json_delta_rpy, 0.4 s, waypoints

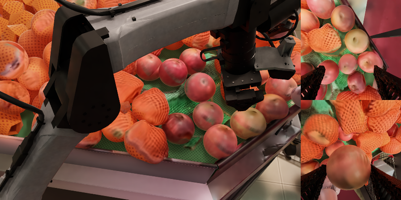R 480 -266 194, 32 -4 -95, 82 -48 30, 81. L 285 -154 147, 11 -25 -96, -99 -6 -10, 94. Camera -77 -1 548, 63 7 -78, 8 -100 -3

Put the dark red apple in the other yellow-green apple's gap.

{"right": {"position": {"x": 0.1, "y": 0.0, "z": 0.1}, "rotation": {"roll": 0.0, "pitch": -0.1, "yaw": 0.0}, "grip": 0.75}, "left": {"position": {"x": -30.5, "y": 81.8, "z": -6.1}, "rotation": {"roll": 15.9, "pitch": -0.2, "yaw": -1.5}}}
